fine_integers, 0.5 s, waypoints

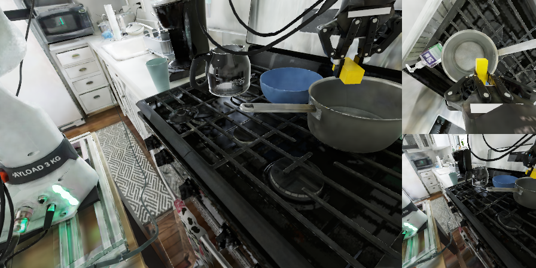R 596 -285 177, 1 -3 -100, -70 71 -2, 27. Camera 152 -463 356, 36 70 -61, 83 -54 -13
59646,-28481,17686,11960,-28998,409,2686

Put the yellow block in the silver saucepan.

60218,-31435,10560,12438,-28875,-64,43
